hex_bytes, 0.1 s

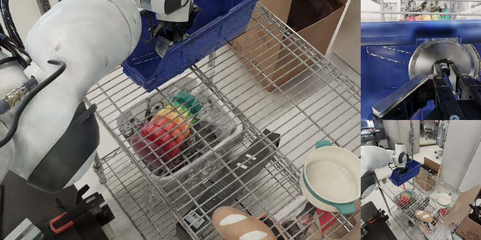R -11 841 751, -1 100 6, 77 -3 64, 16. Camera 892, 0 85 53, 100 0 0

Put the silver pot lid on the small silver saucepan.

7FC7FC7FD800800800FF4
